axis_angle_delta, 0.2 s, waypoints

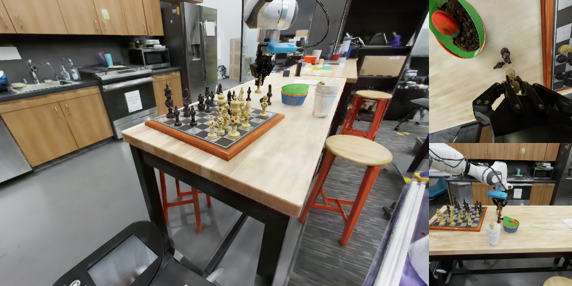R 679 -339 93, 10 1 -99, 20 98 3, 25. Camera 156 423 273, 65 -58 -49, -68 -74 -2

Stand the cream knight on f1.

position: -1.1 0.1 4.4; rotation: -0.67 0.61 -0.42 2.1; gripper: 0.0
